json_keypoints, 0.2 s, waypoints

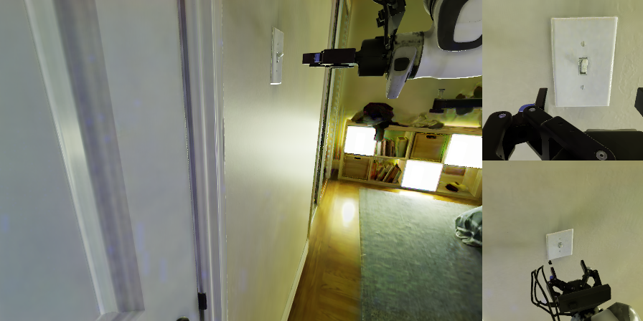R 683 -21 386, 95 30 -1, 30 -95 -1, 83. Camera 390 532 338, 64 -71 -31, -74 -67 0
{"arm": {"points": [568.8, -57.0, 387.4, 667.5, 28.5, 386.8, 698.8, -69.9, 385.9]}}

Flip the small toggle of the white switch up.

{"arm": {"points": [567.9, -56.8, 387.0, 666.5, 29.0, 386.5, 697.9, -69.7, 386.3]}}
